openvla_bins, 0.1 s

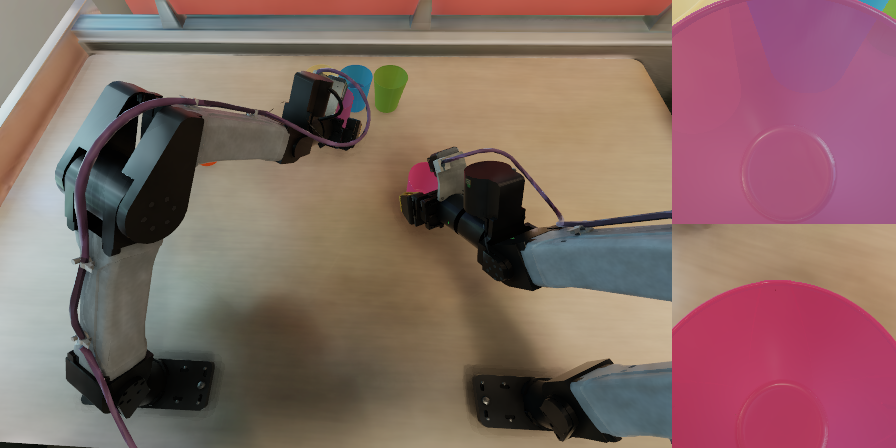R 176 -66 576, -28 -46 84, 93 -33 13, 68. L -8 -239 677, 31 -43 85, 92 35 -16, 92. Camera 549, -2 -41 -91

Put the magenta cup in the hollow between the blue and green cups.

124 120 122 128 128 128 176 114 133 116 128 127 124 254
